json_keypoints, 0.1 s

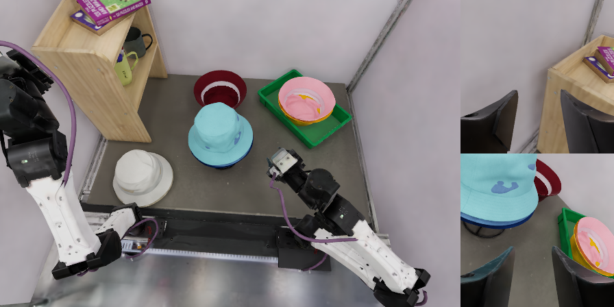R 197 -162 284, 79 60 -13, 58 -66 47, 43. L 216 451 570, 73 66 19, 66 -75 9, 50. Camera -164 -47 958, 47 3 -88, 7 -100 0
{"right": {"points": [102.5, -234.7, 298.9, 178.6, -141.3, 269.0, 215.4, -183.2, 298.5]}, "left": {"points": [129.0, 371.5, 547.5, 239.3, 424.5, 573.1, 193.3, 476.8, 567.1]}}

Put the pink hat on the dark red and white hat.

{"right": {"points": [113.1, -243.8, 298.3, 198.1, -156.0, 276.3, 231.4, -210.0, 281.7]}, "left": {"points": [129.3, 371.5, 547.6, 239.7, 424.4, 573.2, 193.5, 477.0, 567.0]}}
